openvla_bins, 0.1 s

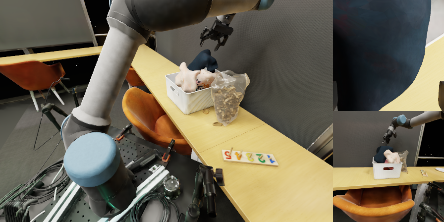R 249 -380 802, -23 49 84, -96 -24 -12, 85. Camera 536, -3 -79 -61

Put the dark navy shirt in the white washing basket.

123 124 115 128 128 128 255
